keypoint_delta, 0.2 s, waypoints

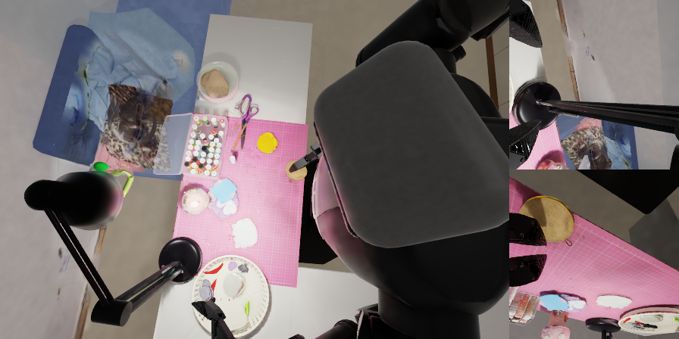R 138 842 163, -64 67 -38, -58 -74 -34, 10. L -176 644 -256, -76 58 29, 36 0 93, 92. Camera 882, 0 98 19, 100 0 0

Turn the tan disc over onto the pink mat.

R515505506500500499496492497
